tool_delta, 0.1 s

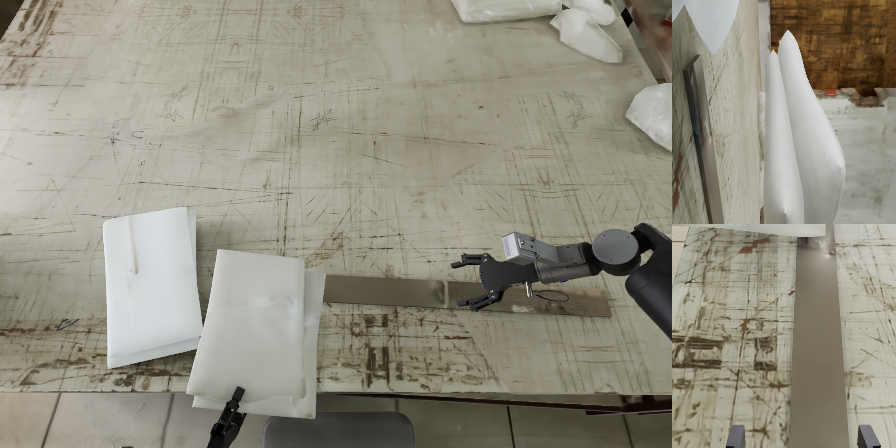R 245 728 258, -80 61 1, 1 0 100, 69. L -169 767 57, 37 1 93, -1 -100 1, 42. Camera 884, 0 88 47, 100 0 0

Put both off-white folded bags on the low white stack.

R554490497500518500501 L527530503499500501458
